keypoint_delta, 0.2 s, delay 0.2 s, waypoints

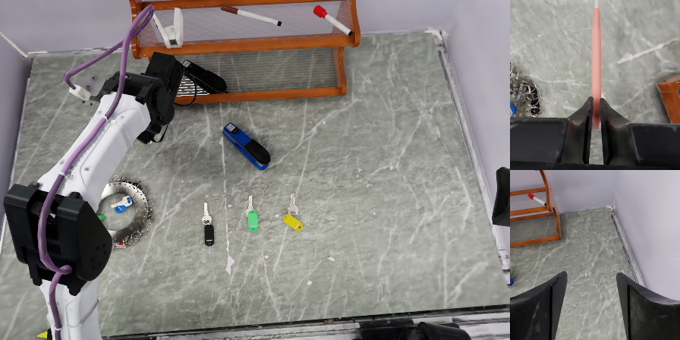R 347 392 119, 14 21 97, 99 0 -14, 62. L -275 676 317, -66 71 23, 34 1 94, 10. Camera 748, -1 95 31, 100 1 0

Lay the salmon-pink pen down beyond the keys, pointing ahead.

R500500500496500501504500499 L526465440523503523523506545
